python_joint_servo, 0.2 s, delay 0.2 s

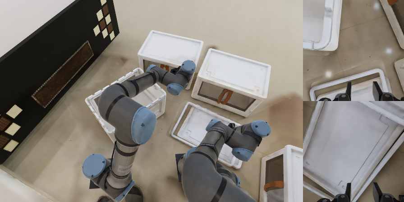R joints -133 -65 -151 -47 103 51, 145 -492 276, 23 9 -97, -97 7 -23, 36. L joints -128 -118 -89 -55 97 -80, 474 -247 319, 19 1 -98, 66 -74 12, 36. Camera -192 -31 1280, 53 -2 -85, -6 -100 -2
right.servo_j([-2.321, -1.142, -2.641, -0.814, 1.798, 0.887])
right.gripper.move(0.036)
left.servo_j([-2.238, -2.055, -1.559, -0.957, 1.690, -1.398])
left.gripper.move(0.036)

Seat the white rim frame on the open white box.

right.servo_j([-2.545, -1.628, -2.723, -0.345, 1.782, 0.994])
left.servo_j([-2.336, -2.435, -1.195, -1.005, 1.661, -1.651])
